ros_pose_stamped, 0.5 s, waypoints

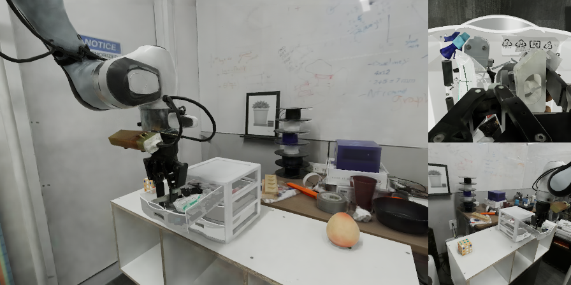R 530 23 143, 0 0 -100, -3 100 0, 48. Camera 222 -392 366, 76 63 -18, 63 -78 -3
pose: {position: {x: 0.5302, y: 0.0231, z: 0.1430}, orientation: {x: -0.016, y: 1.000, z: 0.001, w: 0.002}}
gripper: {position: 0.0480}

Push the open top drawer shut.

pose: {position: {x: 0.5294, y: 0.0228, z: 0.1892}, orientation: {x: -0.016, y: 1.000, z: -0.002, w: -0.001}}
gripper: {position: 0.0477}
